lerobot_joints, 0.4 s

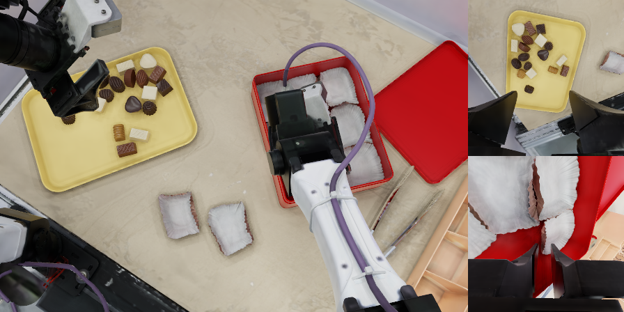R joints 43 130 100 -44 38 -5, 405 -68 37, 57 -30 -77, 47 -64 60, 19. L joints 17 74 71 -64 20 40, 264 348 179, 43 -23 -88, -45 -89 1, 87. Camera 153 -2 751, 22 14 -96, 53 -85 0
{"right_j1.pos": 43.1, "right_j2.pos": 129.7, "right_j3.pos": 100.5, "right_j4.pos": -43.8, "right_j5.pos": 37.8, "right_j6.pos": -4.8, "right_grip.pos": 21, "left_j1.pos": 17.2, "left_j2.pos": 74.4, "left_j3.pos": 71.2, "left_j4.pos": -64.3, "left_j5.pos": 20.2, "left_j6.pos": 39.9, "left_grip.pos": 100}

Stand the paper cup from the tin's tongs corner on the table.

{"right_j1.pos": 41.9, "right_j2.pos": 130.2, "right_j3.pos": 99.1, "right_j4.pos": -41.5, "right_j5.pos": 37.5, "right_j6.pos": -5.5, "right_grip.pos": 22, "left_j1.pos": 17.2, "left_j2.pos": 74.4, "left_j3.pos": 71.2, "left_j4.pos": -64.3, "left_j5.pos": 20.2, "left_j6.pos": 39.9, "left_grip.pos": 100}
